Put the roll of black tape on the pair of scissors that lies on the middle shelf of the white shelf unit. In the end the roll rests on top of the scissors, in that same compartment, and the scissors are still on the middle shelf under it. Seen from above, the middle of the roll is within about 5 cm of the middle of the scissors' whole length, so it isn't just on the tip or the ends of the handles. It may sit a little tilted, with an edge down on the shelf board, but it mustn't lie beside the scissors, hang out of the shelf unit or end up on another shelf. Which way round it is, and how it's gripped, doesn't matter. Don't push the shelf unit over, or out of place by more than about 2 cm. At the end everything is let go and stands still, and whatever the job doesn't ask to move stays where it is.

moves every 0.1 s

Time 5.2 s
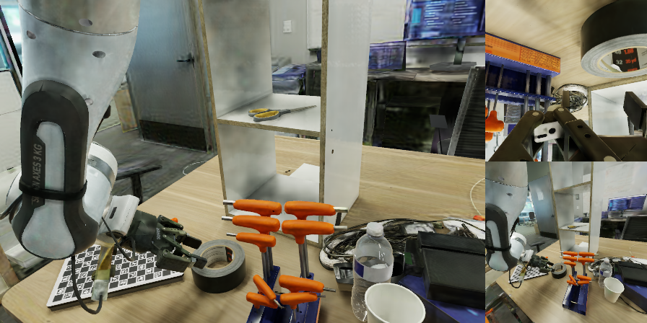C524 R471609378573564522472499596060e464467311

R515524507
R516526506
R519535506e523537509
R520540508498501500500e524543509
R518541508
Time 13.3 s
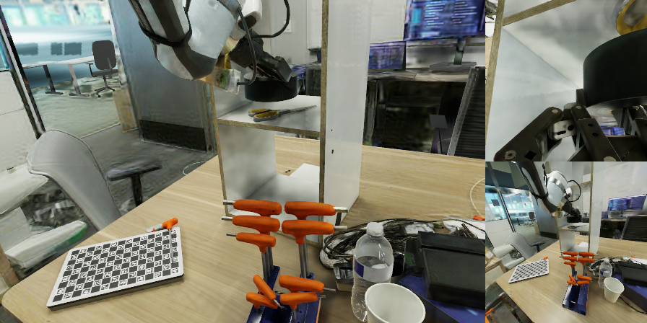C524 R525535433565564541449497586032e470462293

R522516522
R518517520497499499490
R515516517497499499490
R511519514497499499490
R508522512497499499490
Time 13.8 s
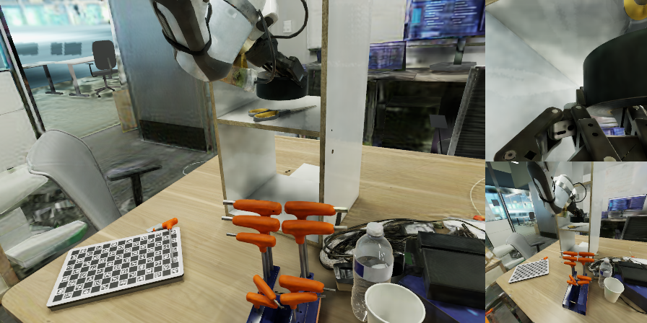C524 R532537438564565541449496586032e473468298

R504521509497499498490e500510515
R501522507497499498490e499508514
R498521506497499498490
R496518505498499498490
R496518505
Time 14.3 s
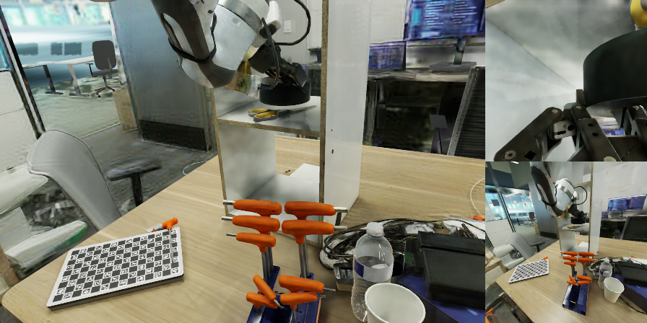C524 R533540439565565540449498586032e474470300

R497519504
R497518504
R497518504
R496518505
R496517505
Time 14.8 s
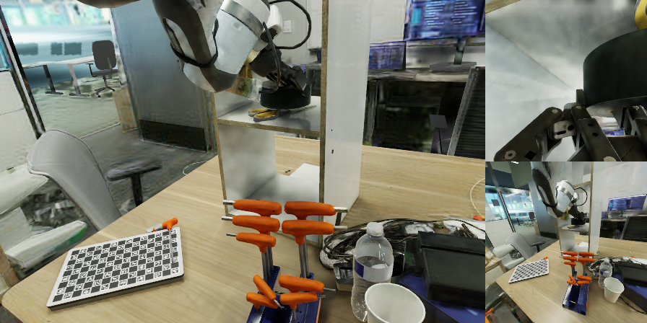C524 R533542439565565540448499586032e474471300

R496515505
R495514505
R496513505
R496512504
R496512504
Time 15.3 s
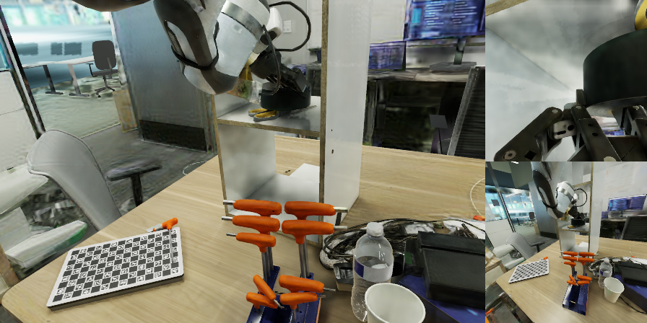C524 R533543439565565540449499586032e474471301

R496511504
R497508503
R498503502
hold
hold
